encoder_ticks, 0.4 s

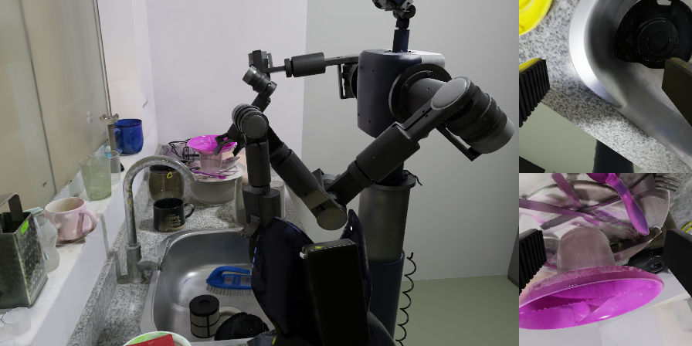R joints -8 83 12 -91 45 122 -47, 524 -251 379, 45 -45 -77, 85 48 21, 75. L joints -129 -105 88 -103 22 146 -32, 444 415 315, -9 -1 -100, 66 -75 -5, 74. Camera 545 1217 839, -10 -93 -34, -99 10 0
1952,2991,2183,1010,2563,3438,1512,75,577,849,3044,874,2295,3707,1685,74

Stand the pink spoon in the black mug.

1957,3062,2008,1040,2503,3367,1386,75,577,849,3044,874,2295,3707,1685,74
